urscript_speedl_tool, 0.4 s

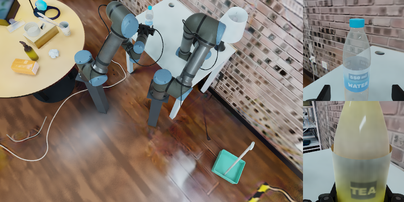R 396 1301 1181, -22 26 94, 97 0 23, 58. L 47 1287 1207, 21 25 95, 98 -1 -21, 88. Camera 2200, 6 92 40, 100 -6 0

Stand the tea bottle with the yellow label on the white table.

speedl(in_tool([-0.046, 0.000, 0.012, 0.00, 0.00, 0.00]), a=5) # right
rq_move(1) # right
speedl(in_tool([0.000, 0.000, 0.000, 0.00, 0.00, 0.00]), a=5) # left
rq_move(0) # left
